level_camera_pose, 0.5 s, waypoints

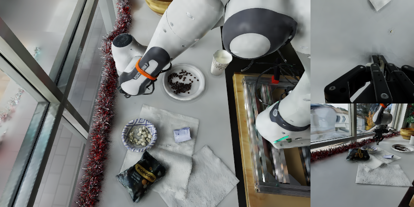R -108 836 494, 0 100 0, -80 1 -61, 10. Camera 851, 0 89 46, 100 0 0
R473709374500600500420501439010

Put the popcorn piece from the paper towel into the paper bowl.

R471696376501600500421501439010
